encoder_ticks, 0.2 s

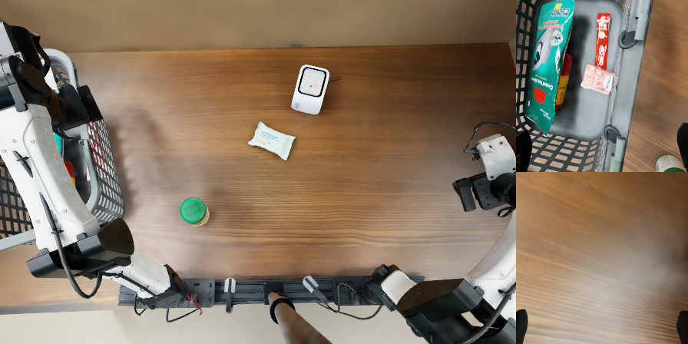R joints -49 76 72 -61 -15 -67, 235 -453 235, 47 -14 -87, 29 -90 31, 103. L joints 21 105 130 -95 -12 -4, 331 417 333, 24 31 -92, 47 -87 -17, 95. Camera 37 37 912, 31 0 -95, -1 -100 0
1489,2910,2869,1354,1874,1284,103,2287,3248,3527,966,1910,1997,95

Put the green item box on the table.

1489,2910,2869,1354,1874,1284,103,2345,3305,3615,954,1875,2091,96
